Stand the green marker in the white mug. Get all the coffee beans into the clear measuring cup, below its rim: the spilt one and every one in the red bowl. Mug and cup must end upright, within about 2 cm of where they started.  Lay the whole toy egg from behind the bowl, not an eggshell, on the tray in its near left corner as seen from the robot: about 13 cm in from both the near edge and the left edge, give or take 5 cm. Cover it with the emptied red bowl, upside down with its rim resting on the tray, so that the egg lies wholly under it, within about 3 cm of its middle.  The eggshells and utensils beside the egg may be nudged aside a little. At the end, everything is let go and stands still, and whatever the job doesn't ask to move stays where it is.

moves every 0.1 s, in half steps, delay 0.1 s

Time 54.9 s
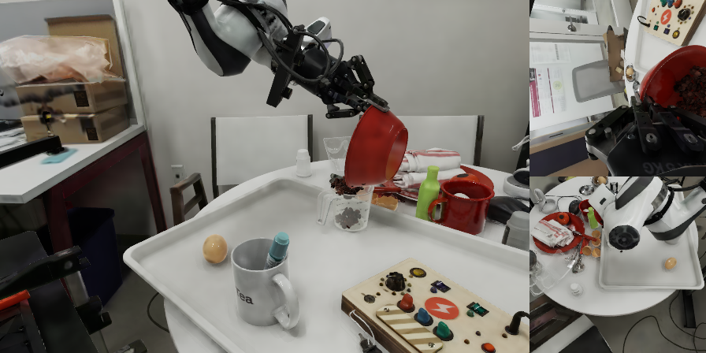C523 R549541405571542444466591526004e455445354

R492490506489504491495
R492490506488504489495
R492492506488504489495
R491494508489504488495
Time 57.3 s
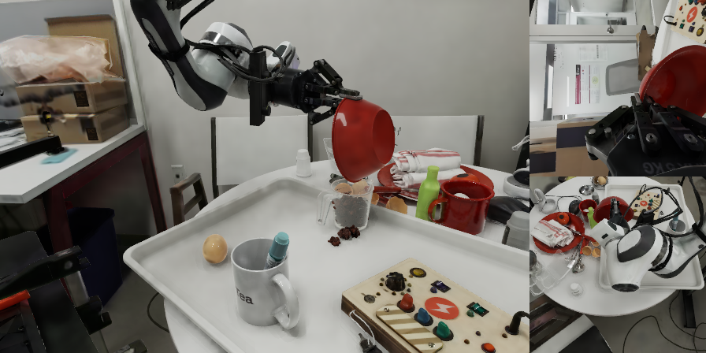C523 R540537413578511439492599507004e445460366

R491488498493504496496
R490490496494504498495
R490490496494504498495
R489490498494504498495
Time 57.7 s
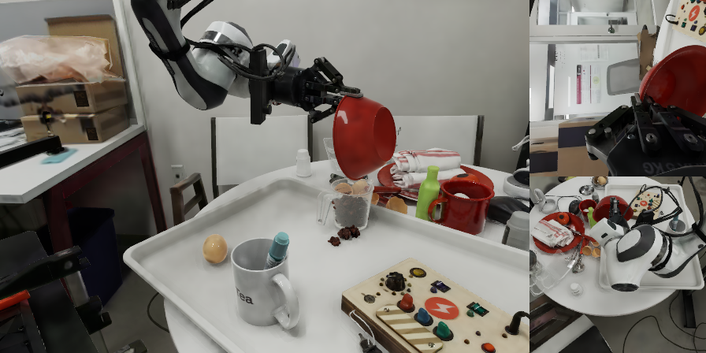C523 R540536413578510439493600507004e445460366

R490492499494504498496
R494496500
hold
R502504501
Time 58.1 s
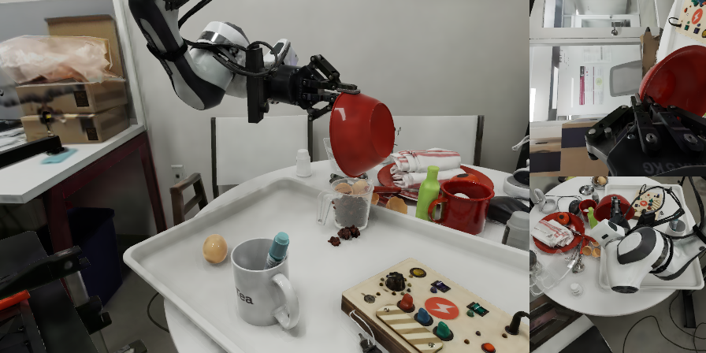C523 R538534413578507438495600505004e444461366

R503504500
hold
hold
hold
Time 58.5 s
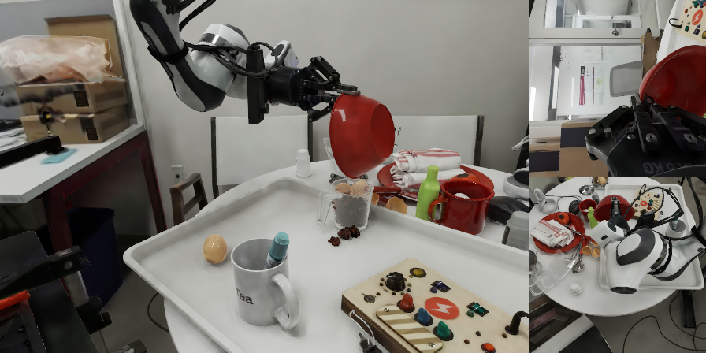C523 R539535413577507437495600504004e444462366

hold
hold
R478498492498504499496
R458496484497506497496
R430500476494510495495
